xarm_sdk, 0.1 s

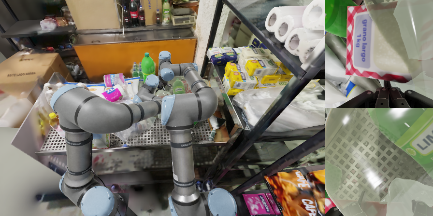R 778 -3 104, 5 6 -100, -71 -70 -7, 70. L 691 109 101, 41 20 -89, -59 -69 -43, 0. Camera -120 -25 940, 65 2 -76, 1 -100 -2
right.set_servo_cartesian([777.5, -3.2, 103.9, -175.7, 0.3, -45.5])
right.set_gripper_position(678)
left.set_servo_cartesian([691.4, 109.5, 101.0, -154.3, -9.5, -45.1])
left.set_gripper_position(0)

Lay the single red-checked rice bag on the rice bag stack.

right.set_servo_cartesian([776.5, -5.3, 127.2, -175.7, 0.9, -45.1])
right.set_gripper_position(682)
left.set_servo_cartesian([699.5, 94.3, 131.8, -154.1, -10.6, -45.4])
left.set_gripper_position(2)
